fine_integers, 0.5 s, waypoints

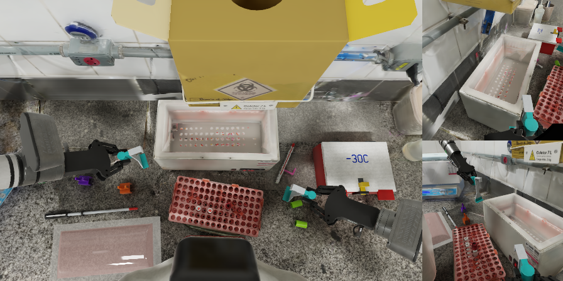R 205 -226 217, 39 75 -53, 89 -45 1, 19. L 287 212 245, 28 -64 -72, -92 -39 -1, 19. Camera 149 5 845, 29 0 -96, 1 -100 0
20512,-22631,21679,-20258,-12513,-11341,1911,28661,21177,24505,21568,-14303,8847,1888

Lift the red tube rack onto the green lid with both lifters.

33928,-30869,26174,-23767,-6349,-14955,0,37685,21984,28923,25930,-7722,11690,0
